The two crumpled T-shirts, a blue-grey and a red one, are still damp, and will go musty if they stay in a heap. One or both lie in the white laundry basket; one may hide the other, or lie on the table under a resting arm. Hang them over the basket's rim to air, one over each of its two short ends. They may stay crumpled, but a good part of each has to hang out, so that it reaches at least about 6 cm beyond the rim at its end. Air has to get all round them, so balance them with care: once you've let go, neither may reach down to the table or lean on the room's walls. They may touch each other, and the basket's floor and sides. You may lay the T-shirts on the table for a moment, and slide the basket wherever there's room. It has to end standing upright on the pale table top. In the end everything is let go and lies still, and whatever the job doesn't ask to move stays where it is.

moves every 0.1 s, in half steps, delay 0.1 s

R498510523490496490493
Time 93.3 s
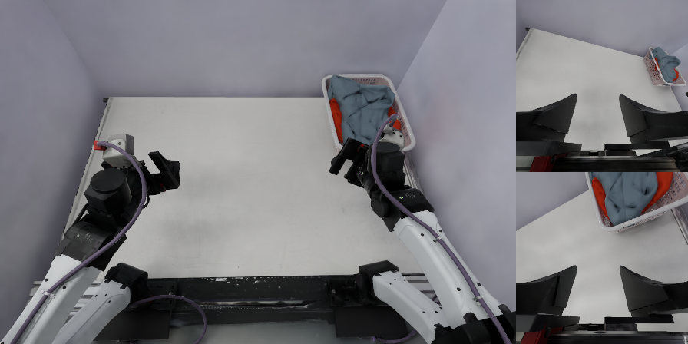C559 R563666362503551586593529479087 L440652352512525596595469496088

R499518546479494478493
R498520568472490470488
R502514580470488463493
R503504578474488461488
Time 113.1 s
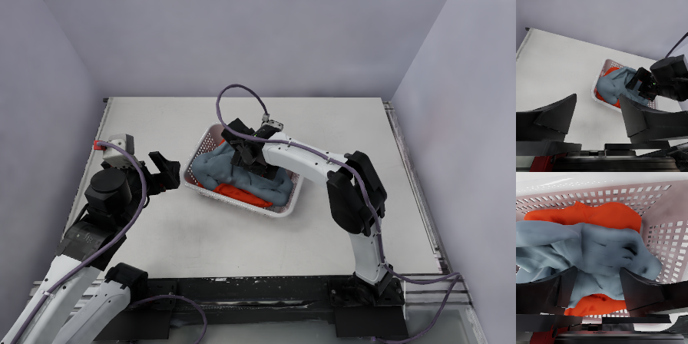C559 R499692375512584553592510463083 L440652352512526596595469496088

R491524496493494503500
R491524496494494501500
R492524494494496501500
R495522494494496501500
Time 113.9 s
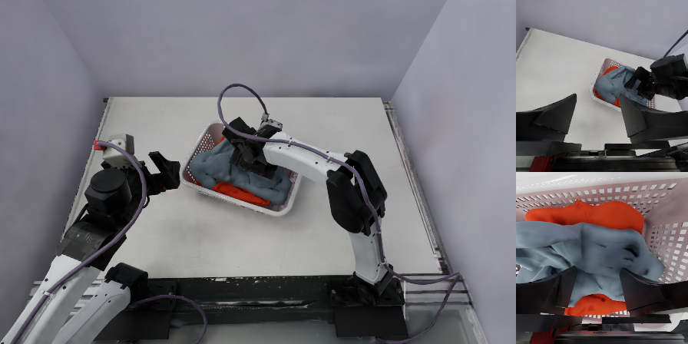C559 R498693376509584553593513465083 L440652352512526596595469496088

R501518488494498495500
R501518488494498495500
R501518488494498495500
R501518488494498495500
R501518488495498497500
R501518488494498495500
R500486490494498495500
R497454490494498495500
R482462497494498495500
R473474503
R467486506
R474494506
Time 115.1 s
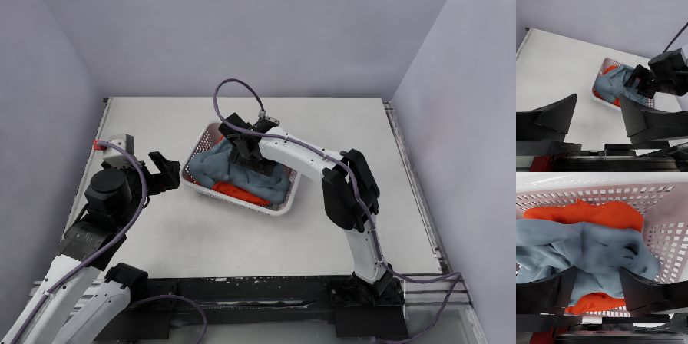C559 R496692377511586550593509465083 L440652352512526596595469496088

R482500502
R488504496
R488510496
R488516496
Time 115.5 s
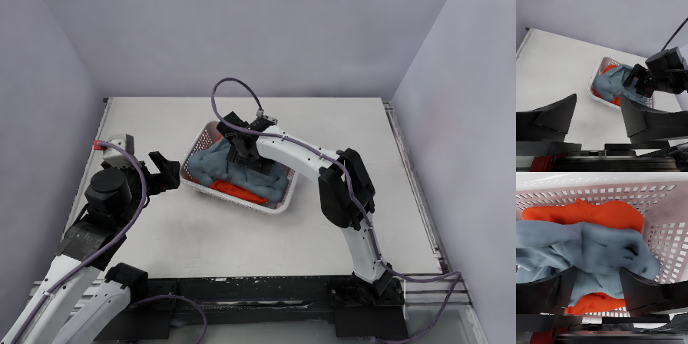C559 R495692378511586550593509465083 L440652352512526596595469496088

R488520496
R489522495
R494520491
R497518488
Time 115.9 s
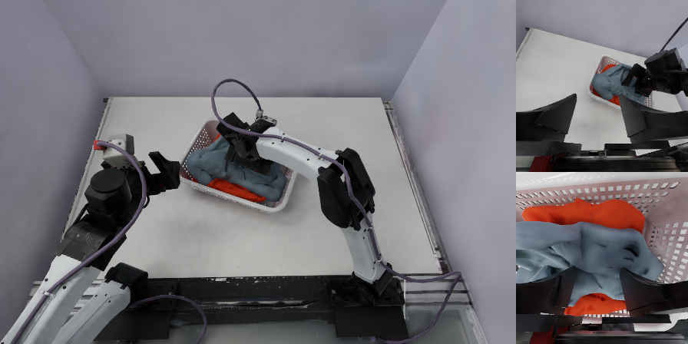C559 R494693379508585553593513465083 L440652352512526596595469496088

R500518486
R502518484
R502518484
R503516482495500497500
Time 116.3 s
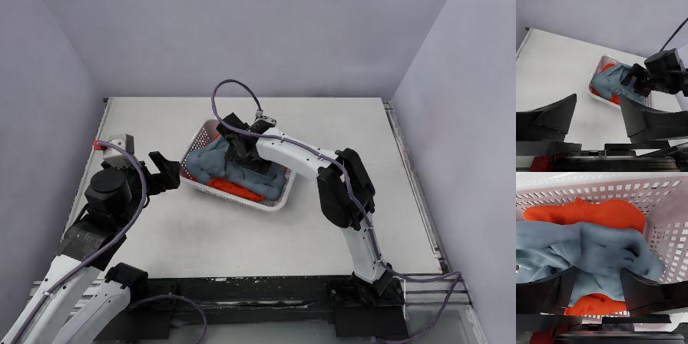C559 R494693380508584553593513465083 L440652352512526596595469496088

R503516482495500497500
R503516482495500497500
R504516481495500494500
R504516481495500494500
